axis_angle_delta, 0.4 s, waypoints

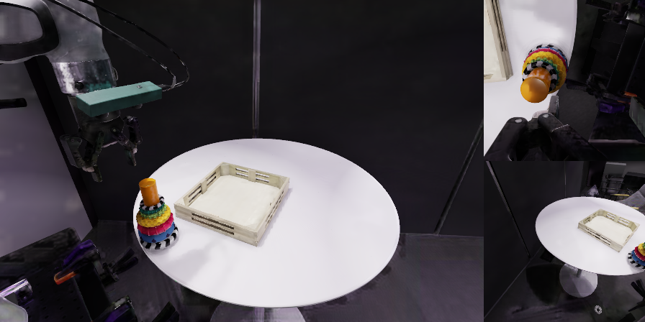R 298 17 265, 0 -4 -100, -97 -23 1, 74. Camera 185 -486 528, 61 63 -48, 72 -69 -1

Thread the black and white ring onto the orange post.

position: 0.0 0.9 0.1; rotation: 0.85 0.15 0.50 2.9; gripper: 7.4
